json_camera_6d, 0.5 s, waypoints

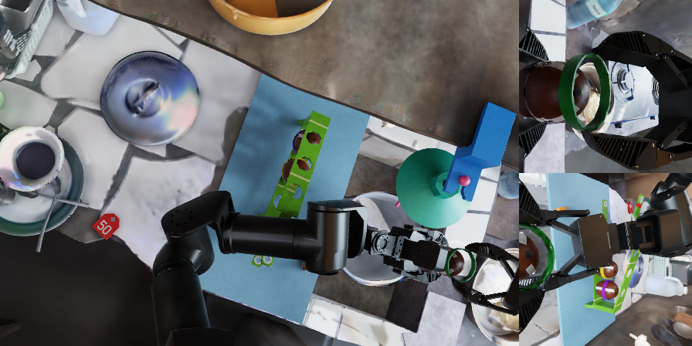R 402 182 962, -82 -35 46, 46 -88 14, 67. L 388 187 1035, 80 27 54, -27 96 -7, 60. Camera 1380, 12 -13 -98
{"right": {"position": [0.402, 0.182, 0.962], "rotation": [-0.354, -0.321, -0.879, 0.456, -0.879, 0.137], "gripper": 0.067}, "left": {"position": [0.388, 0.187, 1.035], "rotation": [0.537, 0.089, -0.839, -0.275, 0.959, -0.074], "gripper": 0.060}}

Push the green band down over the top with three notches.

{"right": {"position": [0.395, 0.183, 0.986], "rotation": [-0.347, -0.331, -0.877, 0.458, -0.876, 0.150], "gripper": 0.026}, "left": {"position": [0.387, 0.186, 1.035], "rotation": [0.536, 0.090, -0.840, -0.275, 0.959, -0.073], "gripper": 0.019}}
